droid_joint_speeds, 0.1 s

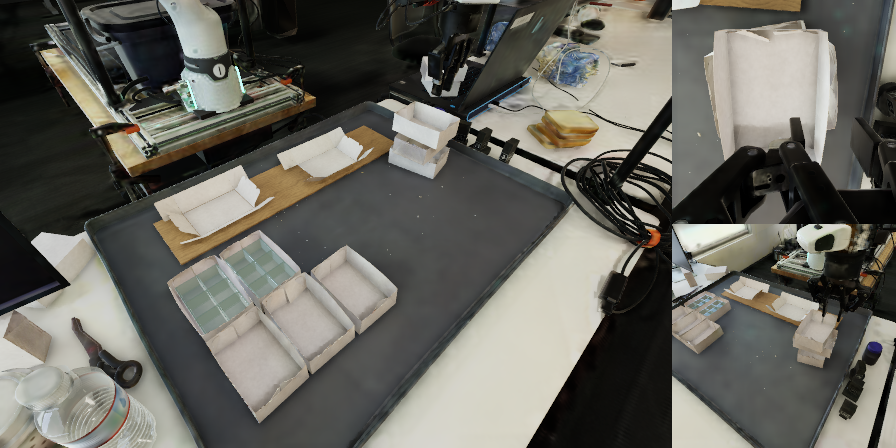R joints 13 20 15 -111 -8 131 30, 546 281 169, -2 -1 -100, -6 100 -1, 37. Camera 919 -362 469, -52 47 -72, 66 75 1

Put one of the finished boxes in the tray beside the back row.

[0.05, 0.19, -0.04, -0.05, -0.11, 0.24, 0.07, 0.57]
